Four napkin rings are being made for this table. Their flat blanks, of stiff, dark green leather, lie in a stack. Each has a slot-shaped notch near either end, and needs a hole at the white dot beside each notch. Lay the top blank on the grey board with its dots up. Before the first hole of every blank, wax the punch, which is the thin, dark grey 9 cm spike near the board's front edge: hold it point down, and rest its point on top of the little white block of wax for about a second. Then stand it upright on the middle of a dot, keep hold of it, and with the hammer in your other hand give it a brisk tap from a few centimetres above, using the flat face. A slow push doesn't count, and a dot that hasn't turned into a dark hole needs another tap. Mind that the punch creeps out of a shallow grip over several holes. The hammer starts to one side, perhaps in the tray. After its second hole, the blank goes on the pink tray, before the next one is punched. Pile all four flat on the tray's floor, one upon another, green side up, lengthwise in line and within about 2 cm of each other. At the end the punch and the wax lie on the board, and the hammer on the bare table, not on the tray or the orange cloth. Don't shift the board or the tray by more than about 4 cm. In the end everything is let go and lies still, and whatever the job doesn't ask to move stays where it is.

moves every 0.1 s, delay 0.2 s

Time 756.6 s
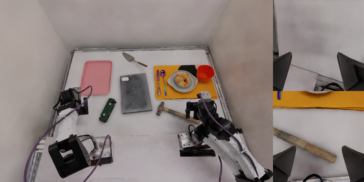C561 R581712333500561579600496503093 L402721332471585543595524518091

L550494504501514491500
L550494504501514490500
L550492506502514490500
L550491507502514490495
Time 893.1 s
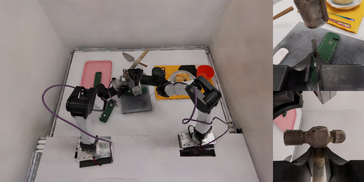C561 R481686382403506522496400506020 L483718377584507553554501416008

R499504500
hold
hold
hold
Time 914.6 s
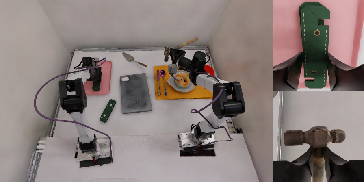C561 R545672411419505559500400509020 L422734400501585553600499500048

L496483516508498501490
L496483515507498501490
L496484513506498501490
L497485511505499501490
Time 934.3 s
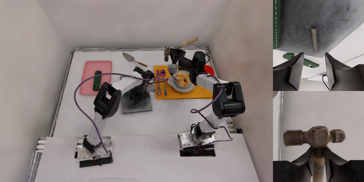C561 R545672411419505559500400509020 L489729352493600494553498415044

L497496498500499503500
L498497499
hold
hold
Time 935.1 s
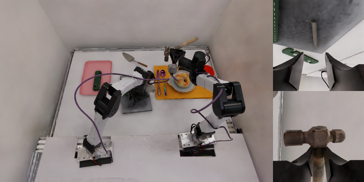C561 R545672411419505559500400509020 L488727351489599493554500416044

L502516502500498500489
L502518502
L501517502
L500517501
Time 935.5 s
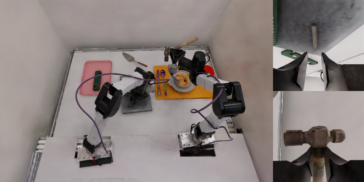C561 R545672411419505559500400509020 L488730351488599493555500416029

L500518501
L500516501
L500515501
L500514501
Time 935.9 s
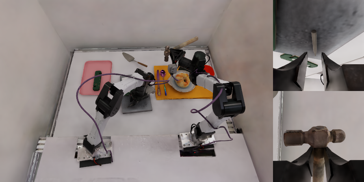C561 R545672411419505559500400509020 L488732351488599493555500417029

L500513500
L499513500
L499511500
L499509500
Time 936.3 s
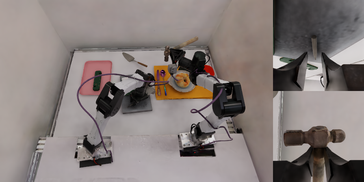C561 R545672411419505559500400509020 L488735351489599493555500417029

L499508500
L499507500
L499507499
L499506500
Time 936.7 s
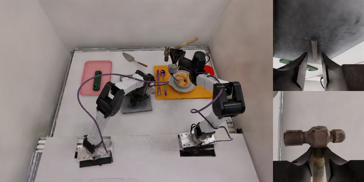C561 R545672411419505559500400509020 L488736351489599493555500417029

L499504500
L499503501
L499503501
L499503501
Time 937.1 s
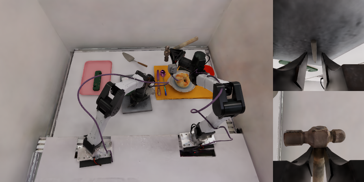C561 R545672411419505559500400509020 L488737351489599493555500417029

L499503501
L499503501
L499503501
L499503501
L499503501
L499503501
L499503500
L499502500500500500491
L499501499500500500491
L498501500500500500474
L497500502501500501479
L496500503501501501487
L497500503501501501493
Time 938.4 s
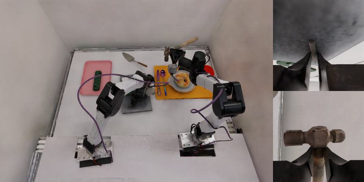C561 R545672411419505559500400509020 L489737350490599491556499417011

L497500503501501501493
L497501502501501501493
L497486502
L497470502
L498465503
L499461503
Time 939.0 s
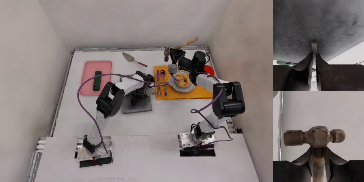C561 R545672411419505559500400509020 L489737350490599492556499417008

L501455505504501494493
L499450505506501490493
L499443508510501483493
L498440511514501478493
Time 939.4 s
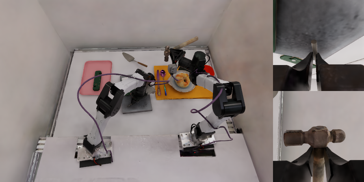C561 R545672411419505559500400509020 L488732352489599494555501417008

L501443513515502474493
L506448515516503472493
L510453517517504471493
L511455517517505471493
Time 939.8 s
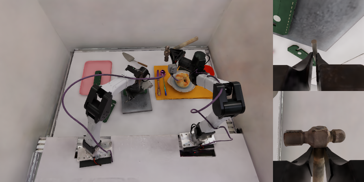C561 R545672411419505559500400509020 L484720354502600505557503418008

L511458523518505470493
L511461528519505469493
L510466534520505469493
L509469537520506469493
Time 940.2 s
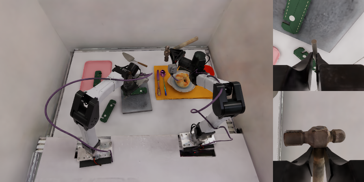C561 R545672411419505559500400509020 L483712358523596518557502418008

L511469540522507468493
L511467542523508468493
L512463542525508468493
L513459543526508468493
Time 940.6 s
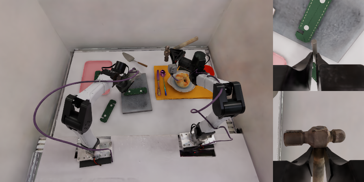C561 R545672411419505559500400509020 L479712366542586530559499419008

L512456543527508468493
L512454543528509468493
L511452543528509468493
L510453542528509468493
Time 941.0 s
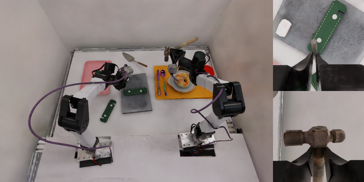C561 R545672411419505559500400509020 L477713376559569542559498420008

L509456541527509469493
L508461539525509470493
L507464537524508472493
L506465535523508475493
